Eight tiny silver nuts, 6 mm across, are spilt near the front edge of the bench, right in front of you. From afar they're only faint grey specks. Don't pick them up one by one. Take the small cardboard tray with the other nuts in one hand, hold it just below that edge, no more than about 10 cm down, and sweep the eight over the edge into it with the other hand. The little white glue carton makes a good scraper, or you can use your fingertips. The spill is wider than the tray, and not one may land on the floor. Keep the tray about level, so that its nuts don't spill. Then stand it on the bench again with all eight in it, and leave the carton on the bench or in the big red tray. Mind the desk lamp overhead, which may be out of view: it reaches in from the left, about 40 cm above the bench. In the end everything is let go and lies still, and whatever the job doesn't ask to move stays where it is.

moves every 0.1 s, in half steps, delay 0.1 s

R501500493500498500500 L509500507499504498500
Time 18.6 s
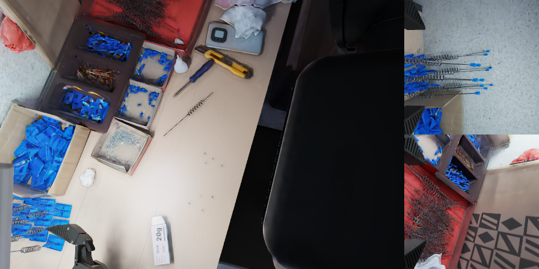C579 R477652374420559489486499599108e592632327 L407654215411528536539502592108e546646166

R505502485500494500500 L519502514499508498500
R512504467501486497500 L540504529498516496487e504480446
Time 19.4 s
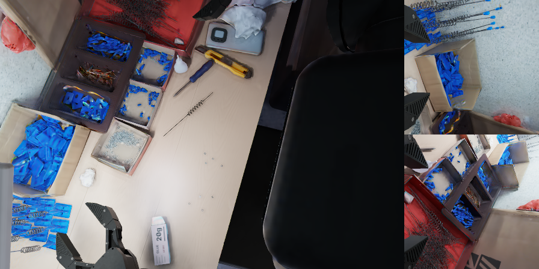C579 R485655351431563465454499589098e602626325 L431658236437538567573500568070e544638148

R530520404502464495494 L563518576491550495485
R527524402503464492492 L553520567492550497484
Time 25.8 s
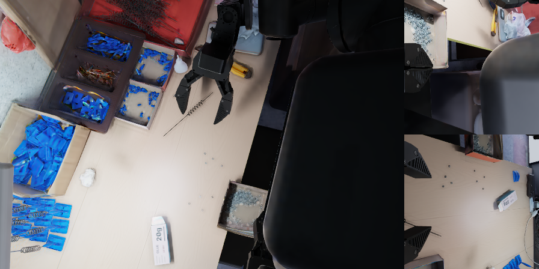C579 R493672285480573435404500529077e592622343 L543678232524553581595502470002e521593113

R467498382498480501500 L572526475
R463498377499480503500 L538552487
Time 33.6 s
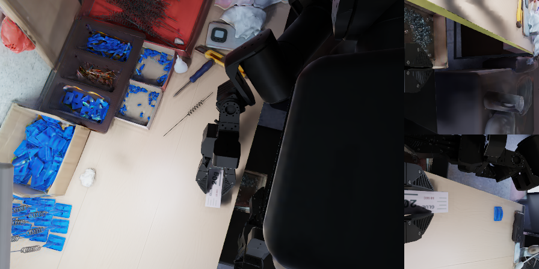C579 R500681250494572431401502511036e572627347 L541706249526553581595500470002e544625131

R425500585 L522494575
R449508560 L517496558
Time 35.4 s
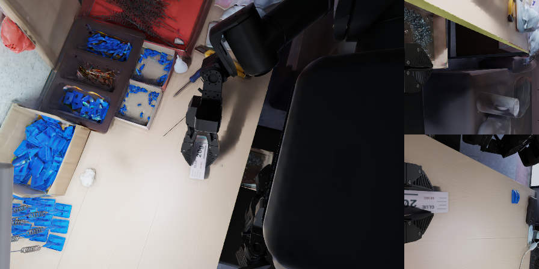C579 R497686262491572432401499513036e575621353 L545706262526553581595500470002e548630139

R556502494
R556502494
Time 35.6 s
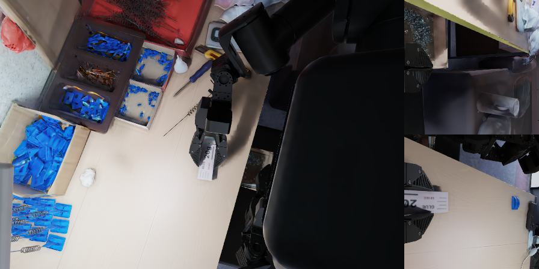C579 R502686262491572432401499513036e579618354 L545706262526553581595500470002e548630139

R554502495
R554502495
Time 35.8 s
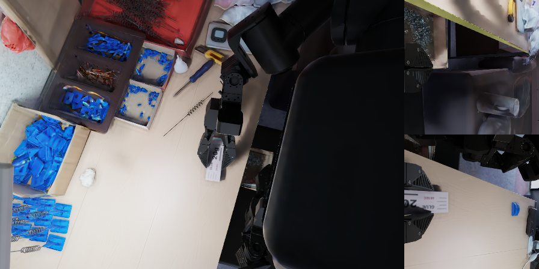C579 R507686261491572432401499513036e581615356 L545706261526553581595500470002e548630139

R556500494
R556500494
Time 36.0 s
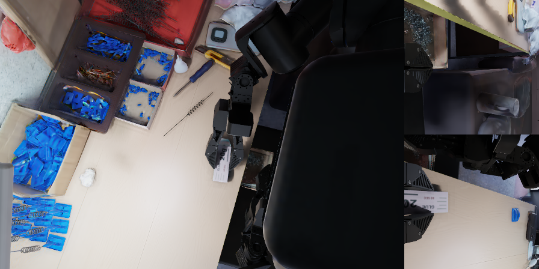C579 R512686260491572432401499513036e584611357 L545706261526553581595500470002e548630139

R556500494
R553500493
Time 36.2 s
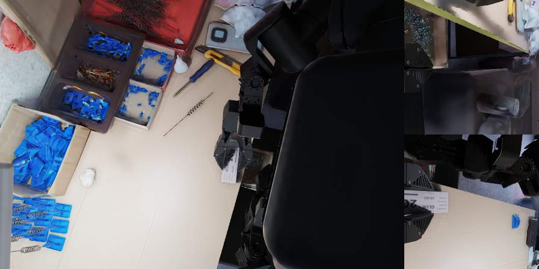C579 R517686260491573432401500513036e585608358 L545706262526553581595500470002e548630139

R543500495e519478503
R533500497e515484500
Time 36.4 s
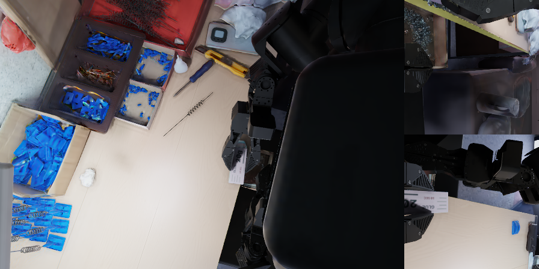C579 R522686259491573432401500512036e587605359 L545706262526553581595500470002e548630139

R513490499
R496480502
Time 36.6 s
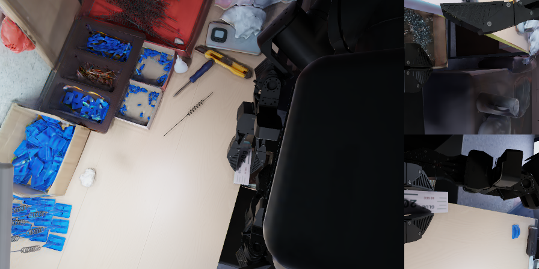C579 R524686259492573432401501513036e588604359 L545706262526553581595500470002e548630139

R473472509
R462472518501496502490
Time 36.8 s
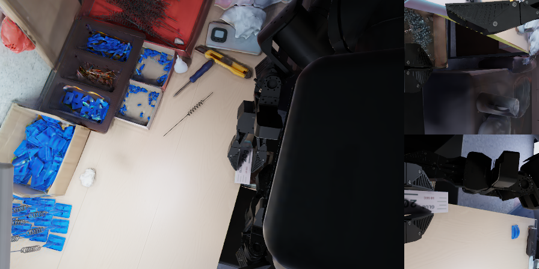C579 R523683260493573432401502512036e587604360 L545706262526553581595500470002e548630139

R446482537502494504490
R434492551500492504490
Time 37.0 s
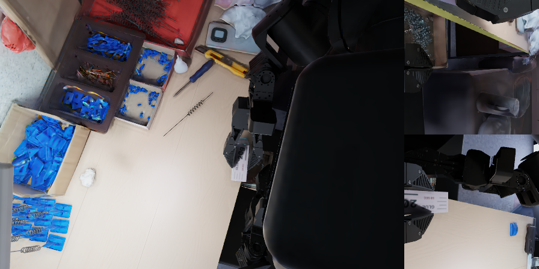C579 R518681262494572431400502510036e585604361 L545706262526553581595500470002e548630139

R429502564502492504490
R427502564503492503490
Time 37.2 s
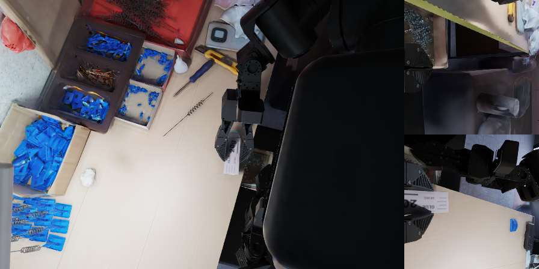C579 R512682268497572431400501506036e582604362 L545706262526553581595500470002e548630139

R444498547502494504490
R459496527
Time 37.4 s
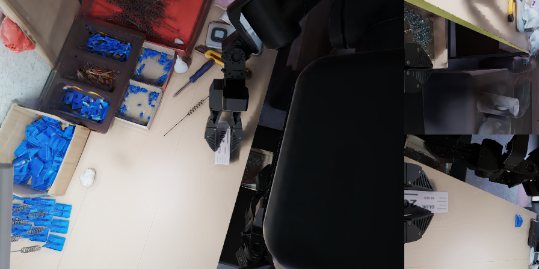C579 R507682274498573432400501504036e580605363 L545706262526553581595500470002e548630139

R481498512
R491496504
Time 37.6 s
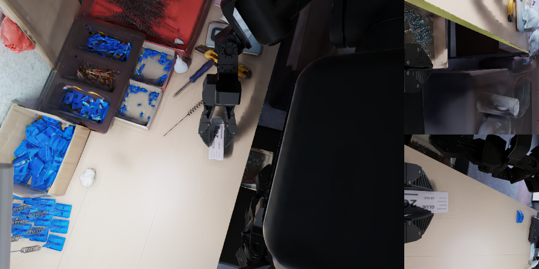C579 R505682275498573432400500504036e579605363 L545706262526553581595500470002e548630139

R495496498
R497496497
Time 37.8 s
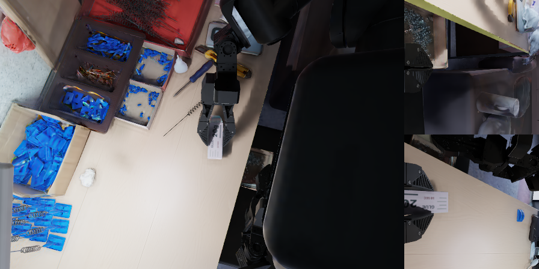C579 R505682275498573432400500504036e579605363 L545706262526553581595500470002e548630139

R497496499
hold
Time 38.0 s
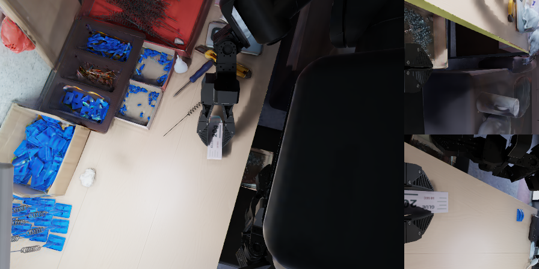C579 R504682275497573432400500504036e579606363 L545706262526553581595500470002e548630139

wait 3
R499506498 L504500490
R499516498 L509500479
R500522500 L518502454
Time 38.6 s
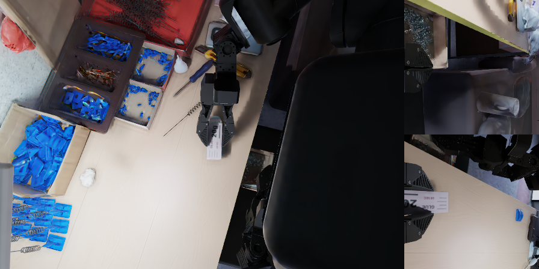C579 R504683275497573431400500504036e579606362 L546706260526553581595500470002e548629137

R501522502 L525502436
R501514502502500499527 L532506424
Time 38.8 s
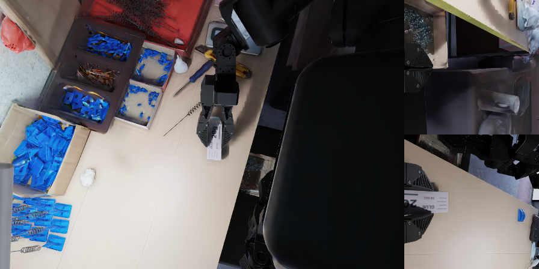C579 R504685275497573431400500504036e579607362 L548706253525553581595500470002e548625133

R501506502502500499527 L532506426
R498502501500500500522 L528502432
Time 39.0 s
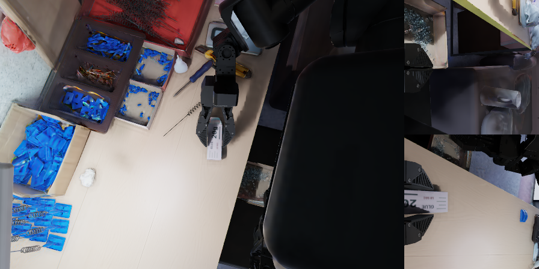C579 R505685275498573432400500504054e579608361 L552706246525553581595500470002e547621129

R500500500500500500508 L526496437
R500494500 L515472462
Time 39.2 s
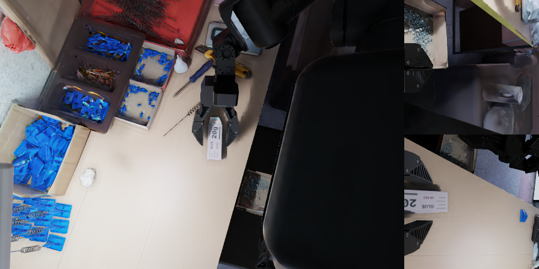C579 R504685275498573432400500503062e579608361 L554706240525553581595500470002e546617126

R500484500 L508450482
R498464505 L500416500
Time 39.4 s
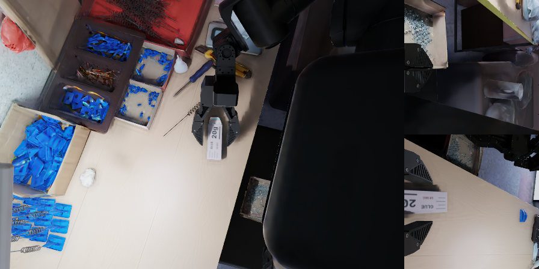C579 R505684275498573432400500504062e579607362 L555701237525553581595500470002e544613122

R496450510 L500400500
R489448526501500502514 L497396503
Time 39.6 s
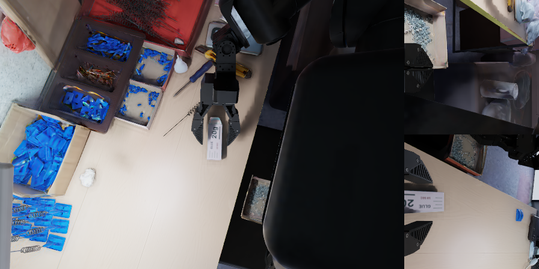C579 R504679276498573431400500504062e578603364 L555692237525554581595500470002e541607119

R484452539501500502514 L495404504
R480458547503500501522 L468434507
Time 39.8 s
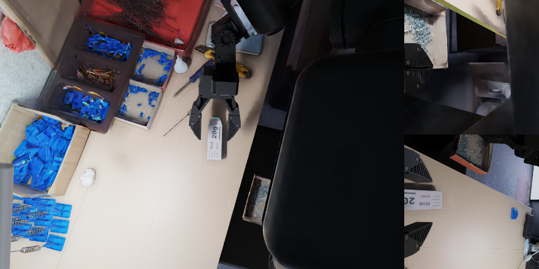C579 R503673279497572431400500504072e578599366 L554682237525553581595500470002e537601116

R482460546502500499515 L444460510
R487472536500500500513e511490500 L413486510
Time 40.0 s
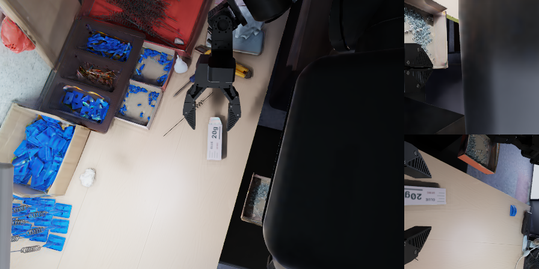C579 R501669284498573431400500503083e578596367 L549678238526553581595499470002e533599114

R489484526501500502507e511502495 L393496514
R494494511 L374502515
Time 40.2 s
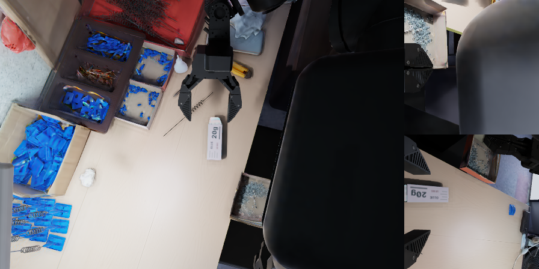C579 R500667286498573431400500503089e579595367 L540677239527552581595498470002e530601115

R496500506 L366504516
L364504517
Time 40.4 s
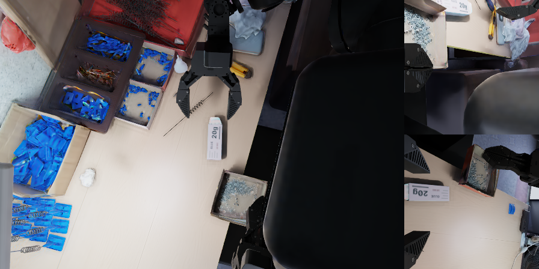C579 R500667286498573431400500503090e579595367 L527678241527552581595498470002e529605116

L366504516
L387504514
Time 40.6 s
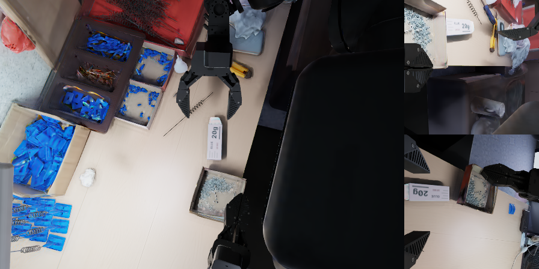C579 R500667287498573431400500503090e579595367 L514678242527553581595498469002e527610119

L407504510
L442514506
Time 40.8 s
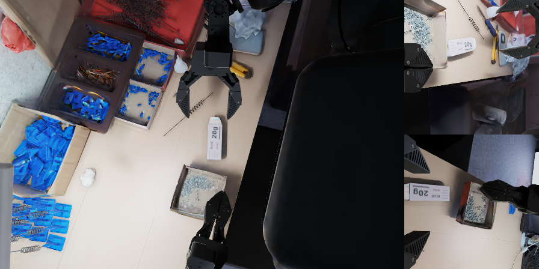C579 R500667287497573431400500503090e579595367 L505679243526553581595499470002e525615121

L463528504
L486528502
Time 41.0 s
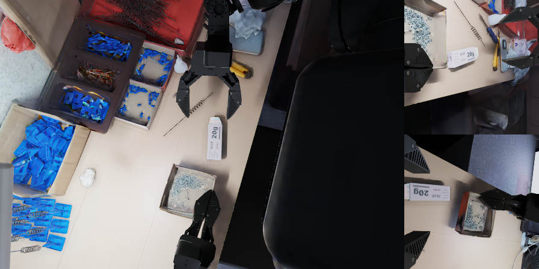C579 R500667287497573432400500503090e579595367 L501682244526553581595500470002e524618123

L494522500
L498510501
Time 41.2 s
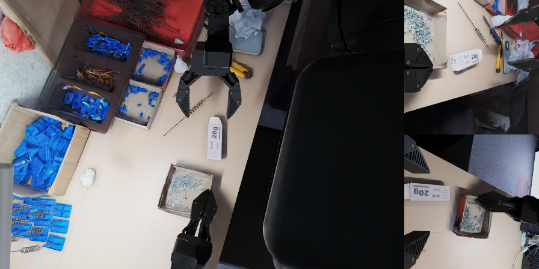C579 R500667287497573432400500503090e579595367 L500684244525553581595500470002e525620124

L500504500
L499504498
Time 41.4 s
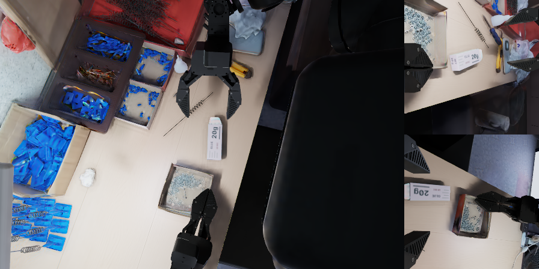C579 R500667287497573432400500503090e579595367 L500684244526552581595500470002e525620125

L499504498
L499504498
L499504498
L498504496
L498504496
L498504496498498501535
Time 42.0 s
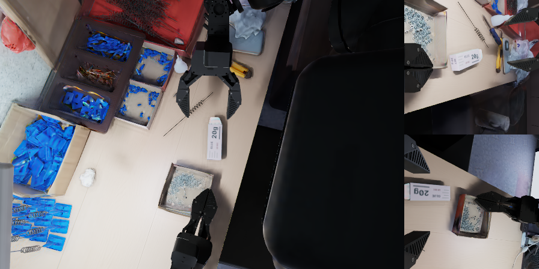C579 R500667287497573432400500503090e579595367 L501684244526552581595500470002e525620125

L499504498498498501535
L500498500500500500527
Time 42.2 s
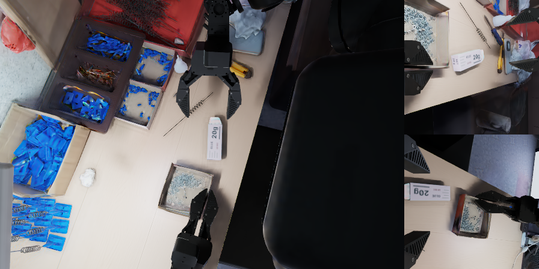C579 R500667287497573432400500503090e579595367 L500685244525553581596500471026e525620125

L501496502500500500510
L501488502
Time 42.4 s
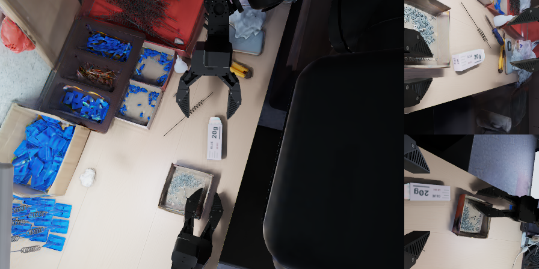C579 R500667287497573432400500503090e579595367 L500685244525553581596500471035e525620125

L499480503
L498462501
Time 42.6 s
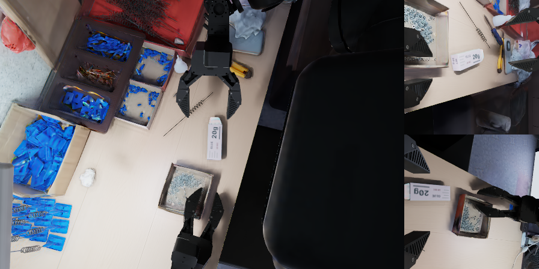C579 R500667287497573432400500503090e579595367 L500683244525553581596500470035e524619124

L499446498
L500440494501500502526
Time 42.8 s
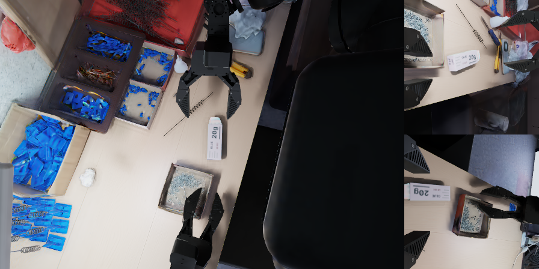C579 R500667287497573432400500503090e579595367 L500678244525553581596499471035e523616122

L499442492501500502526
L499458492500500500528
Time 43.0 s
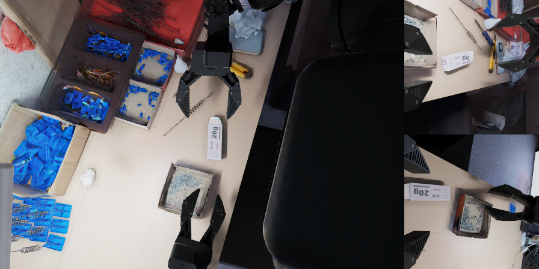C579 R500667287497573432400500503090e579595367 L500672243525553581596500471055e522612120

L500474494500500500515
L501488497500500500508
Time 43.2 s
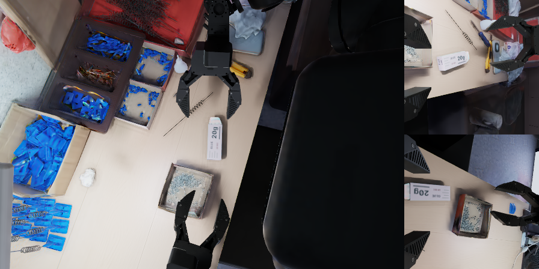C579 R500667287497573432400500503090e579595367 L500669242525553581596500471067e521610119

hold
hold
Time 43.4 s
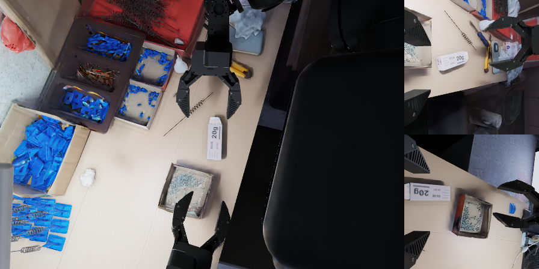C579 R500667287497573432400500503090e579595367 L500668242525553581596500470069e521609118

hold
hold
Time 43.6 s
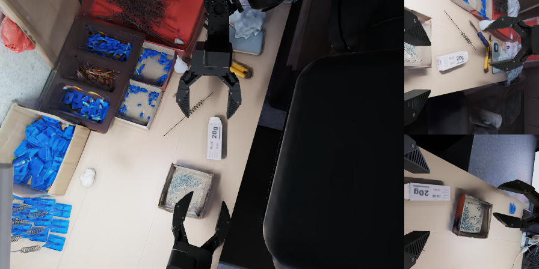C579 R500667287497573432400500503090e579595367 L500668242525553581596500470069e521609118

hold
hold
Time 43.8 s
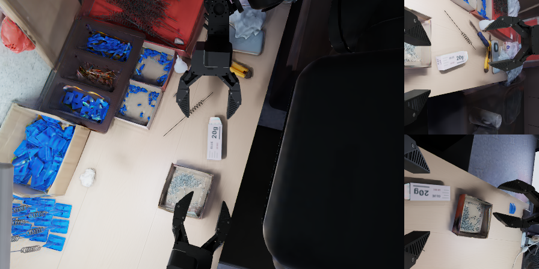C579 R500667287497573432400500503090e579595367 L500668242525553581596500470069e521609118

hold
hold
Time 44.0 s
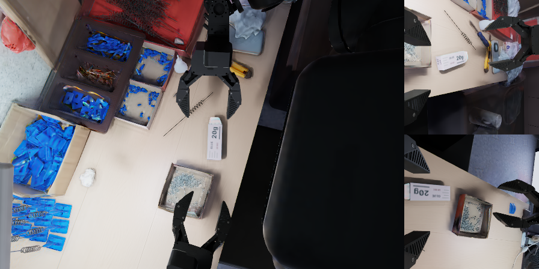C579 R500667287497573432400500503090e579595367 L500668242525553581596500470069e521609118

hold
hold
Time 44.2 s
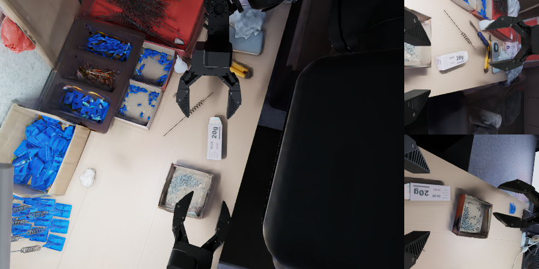C579 R500667287497573432400500503090e579595367 L500668242525553581596500471069e521609118

hold
hold
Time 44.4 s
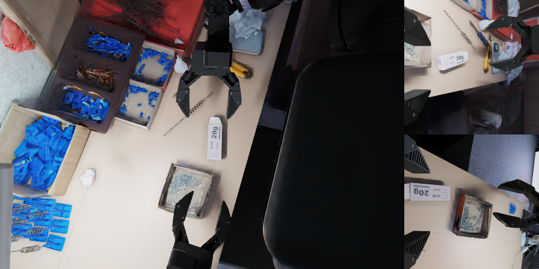C579 R500667287497573432400500503090e579595367 L500668242525553581596500471069e521609118

hold
hold
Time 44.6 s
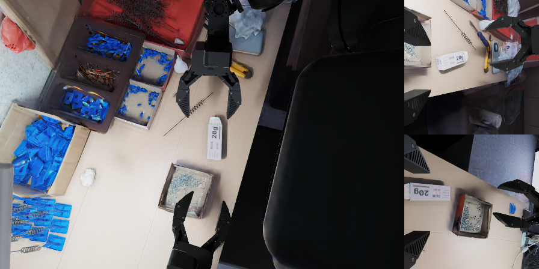C579 R500667287497573432400500503090e579595367 L500668242525553581596500471069e521609118

done
